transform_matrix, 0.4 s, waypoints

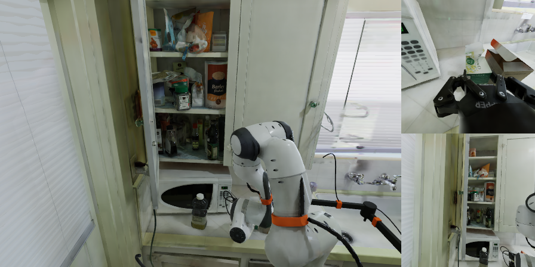R 411 -256 111, 47 -79 -40, -85 -53 3, 67. Camera -240 526 978, 77 -52 -37, -55 -83 0
matrix: 0.233 -0.850 0.472 0.411 -0.327 -0.525 -0.786 -0.256 0.916 0.029 -0.400 0.111; gripper: 0.067

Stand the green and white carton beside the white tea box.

matrix: 0.212 -0.846 0.488 0.427 -0.331 -0.533 -0.779 -0.253 0.919 0.004 -0.394 0.099; gripper: 0.028
